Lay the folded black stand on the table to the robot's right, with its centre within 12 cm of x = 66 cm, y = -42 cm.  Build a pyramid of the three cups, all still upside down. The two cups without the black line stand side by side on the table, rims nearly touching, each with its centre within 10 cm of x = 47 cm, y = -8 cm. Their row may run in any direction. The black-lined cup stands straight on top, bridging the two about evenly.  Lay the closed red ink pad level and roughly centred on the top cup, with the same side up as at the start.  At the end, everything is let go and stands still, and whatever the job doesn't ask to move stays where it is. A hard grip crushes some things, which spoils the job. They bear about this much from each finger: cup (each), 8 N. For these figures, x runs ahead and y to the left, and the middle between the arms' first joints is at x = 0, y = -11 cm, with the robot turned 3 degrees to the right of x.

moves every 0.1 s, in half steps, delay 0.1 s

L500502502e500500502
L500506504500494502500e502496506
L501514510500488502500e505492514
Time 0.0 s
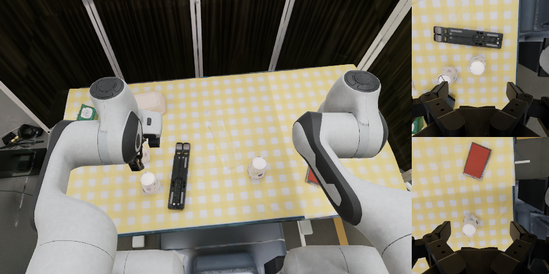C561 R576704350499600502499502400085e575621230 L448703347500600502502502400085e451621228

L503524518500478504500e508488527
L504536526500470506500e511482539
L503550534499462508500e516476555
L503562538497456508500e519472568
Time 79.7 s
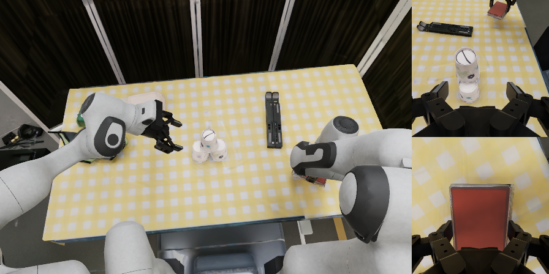C561 R590762357500600499457499410075e578615281 L475726374570571505507500400085e378657268

R418436526502512500490
R416438525502512500490
R414440527502512500490
R414440527502512500490
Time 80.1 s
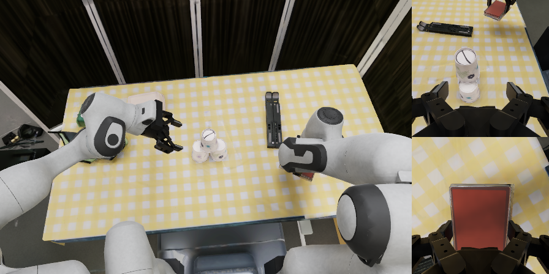C561 R578755360500600499452499412075e576614276 L475726374570571505507500400085e378657268

R412440527502512500490
R412440525504514502490
R412440525504514502490
R410440525502514504490
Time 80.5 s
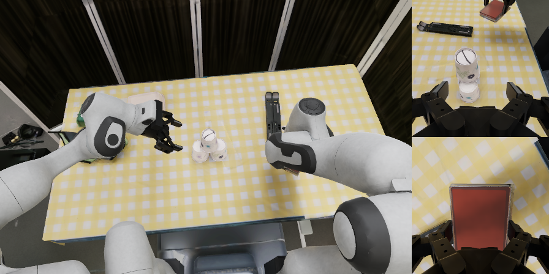C561 R566749364502600500447501415075e574613273 L475726374570571505507500400085e378657268

R408438523502514504490
R406440525502514506490
R404440524502514506490
R402442522502514506490
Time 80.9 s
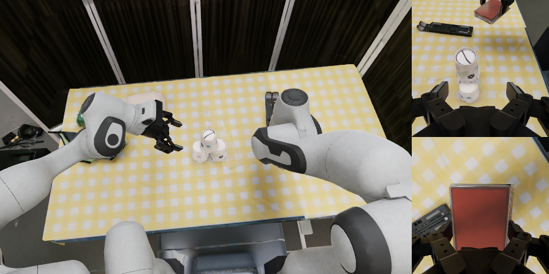C561 R554742368502600500443501418075e572613272 L475726374570571505507500400085e378657268

R402444522500514506490
R400448522500514506490
R398454524500516506490
R396460526500516506490
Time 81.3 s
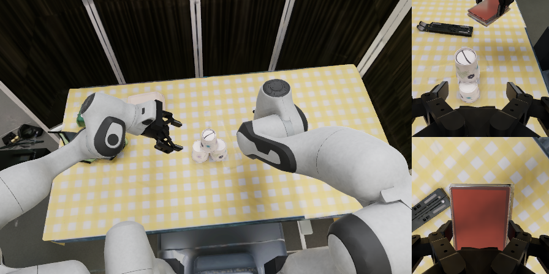C561 R541735371503600501438503422075e570613272 L475726374570571505507500400085e378657268

R393470530498514506490
R389480531495514508490
R389486535495514508490
R389494537494514506490
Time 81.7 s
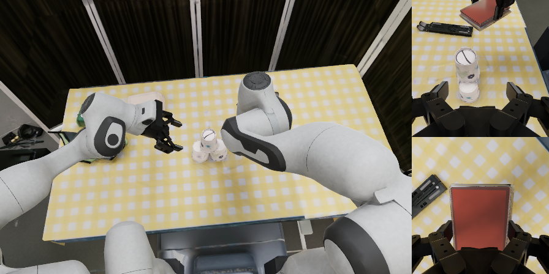C561 R528730374502600503432503426075e568614275 L475726374570571505507500400085e378657268

R387498537494514506490
R389500537496514504490
R391504539496514504490
R399504536496512502490
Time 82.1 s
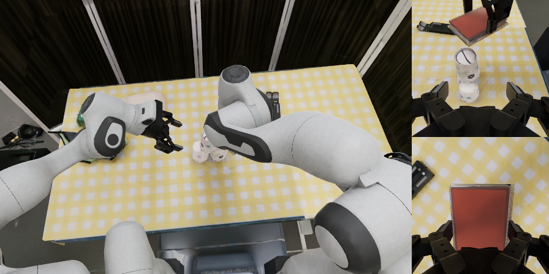C561 R513729377501600502427502432075e565615282 L475726374570571505507500400085e378657268

R409506535496510502490
R425504530498508502490
R444514526
R460520519
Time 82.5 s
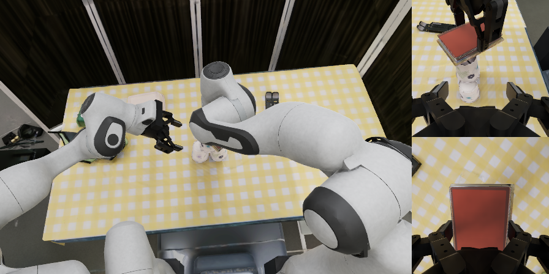C561 R502730380500600501424501435075e563617289 L475726374570571505507500400085e378657268

R471524516
R473524514
R473520516500502502490
R473514516
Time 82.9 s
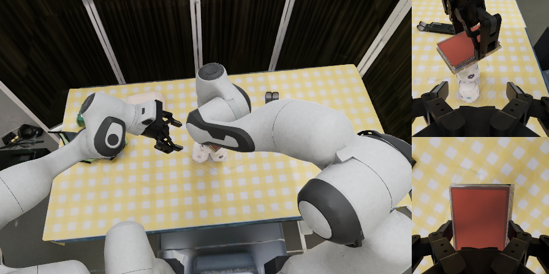C561 R501734381501600499423501436075e561619293 L475726374570571505507500400085e378657268

R475514516
R477514514
R479516514
R481514513
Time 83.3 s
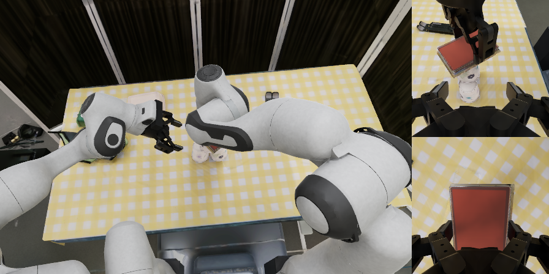C561 R500736381501600499423500436075e561619295 L475726374570571505507500400085e378657268

R481510513
R481504513
R483502511
R483502511
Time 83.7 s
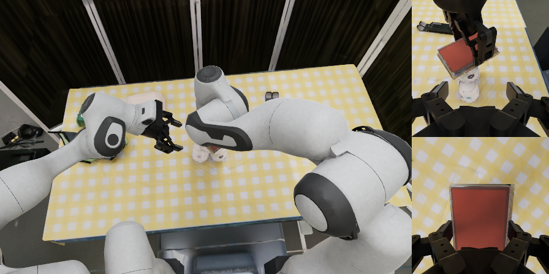C561 R500737381501600499423500436075e561620295 L475726374570571505507500400085e378657268

R483502511
R483502509
R485504507
R492502505
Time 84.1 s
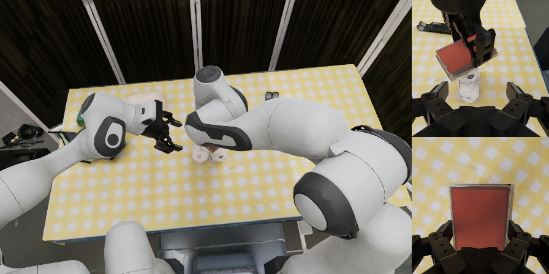C561 R498737382500600500423500436075e560620296 L475726374570571505507500400085e378657268

R496502504
R500502502
hold
hold
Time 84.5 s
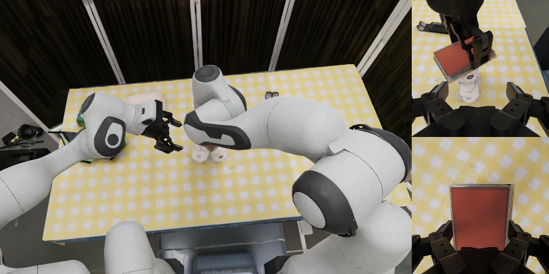C561 R498737383500600500423500436075e560620297 L475726374570571505507500400085e378657268

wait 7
R502502498500500500514
R502502498500500500510
R502502498500500500510
R500502498500500500506
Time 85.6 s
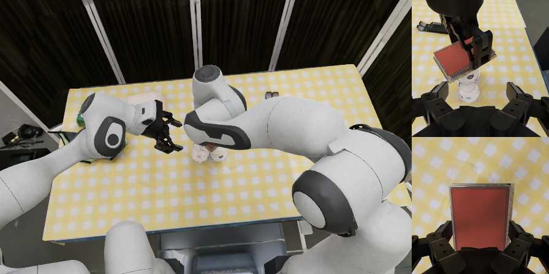C561 R498738383500600500423500436085e560621297 L475726374570571505507500400085e378657268

hold
R500490502
R500488502
R502488500
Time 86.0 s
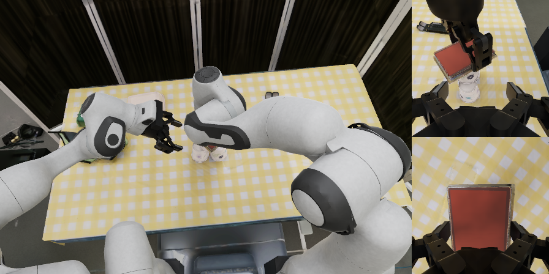C561 R498739383500600499423499436085e560621297 L475726374570571505507500400085e378657268

R502490500
R502490500
R504490498
R504484496
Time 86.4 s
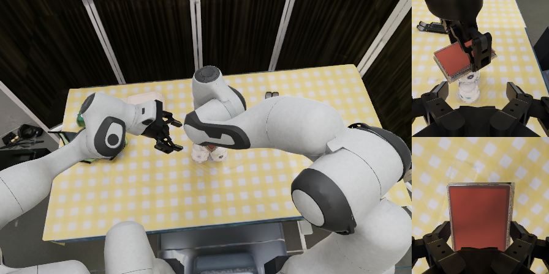C561 R497738383499600500423500436085e560621297 L475726374570571505507500400085e378657268

R504480496
R504474494
R505472492
R505452490
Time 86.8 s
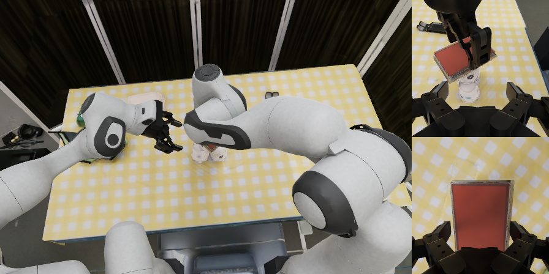C561 R497735384499600502423500436085e560620295 L475726374570571505507500400085e378657268

R505432490
R503414490
R503406490
R499430488
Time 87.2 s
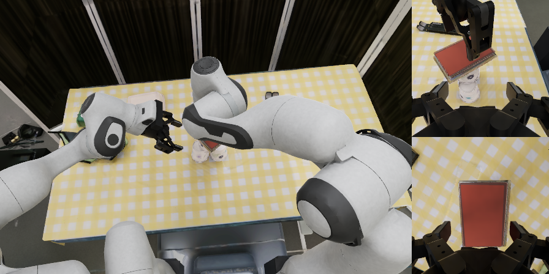C561 R498725384501600503423503437085e561618292 L475726374570571505507500400085e378657268

R497460486494500504500
R495488484492498503500
R495504484490498505500
R493508485490498505500
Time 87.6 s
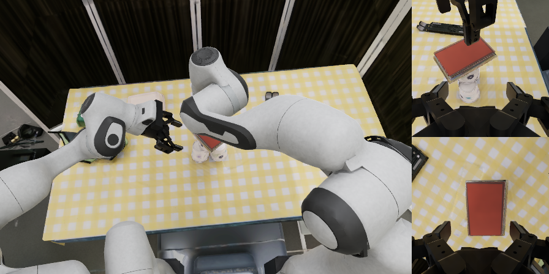C561 R499719384502600504423504437085e562617289 L475726374570571505507500400085e378657268

R493508485492498505500
R495506490494498504500
R496506494496498502500
R498504498
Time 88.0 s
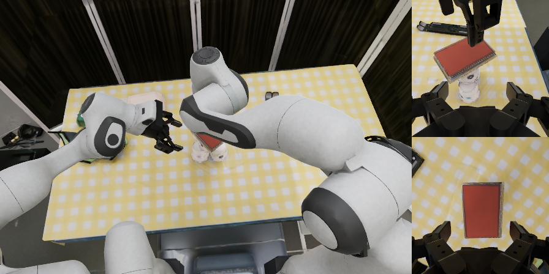C561 R498719383500600501422501437085e562617289 L475726374570571505506500400085e378657268

R498504500
R498504502
R500504502
R500504502
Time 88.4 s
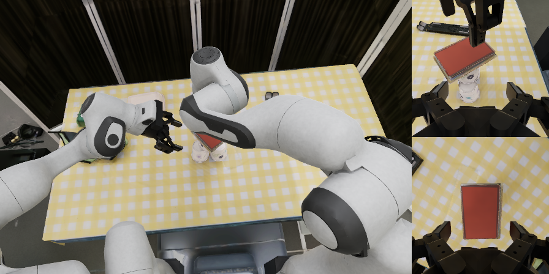C561 R498720382500600500423500436085e562617289 L475726374570571505506500400085e378657268

hold
hold
hold
hold
hold
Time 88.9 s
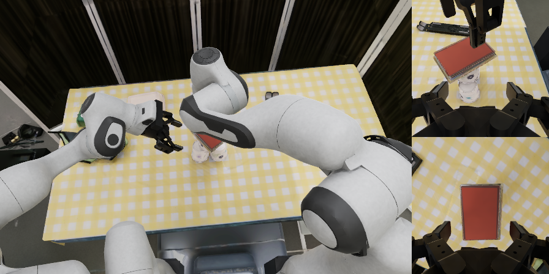C561 R498720382500600500423500436085e562617289 L475726374570571505506500400085e378657268

hold
hold
hold
hold
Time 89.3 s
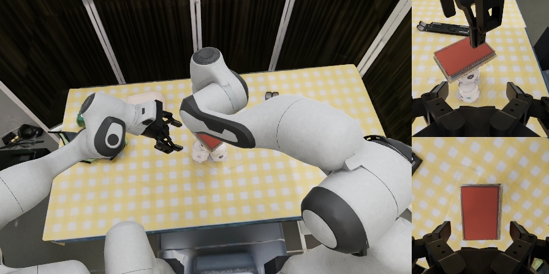C561 R498720382500600500423500436085e562617289 L475726374570571505506500400085e378657268

hold
hold
hold
hold
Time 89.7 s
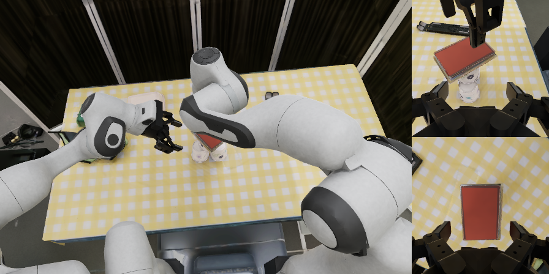C561 R498720382500600500423500436085e562617289 L475726374570571505506500400085e378657268

hold
hold
hold
hold
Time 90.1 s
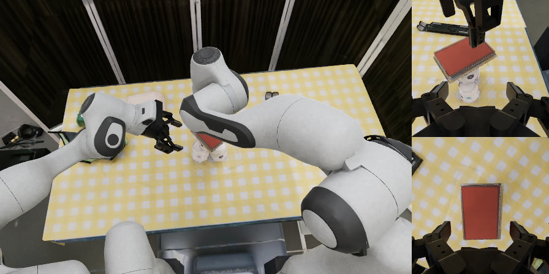C561 R498720382500600500423500437085e562617289 L475726374570571505507500400085e378657268

done
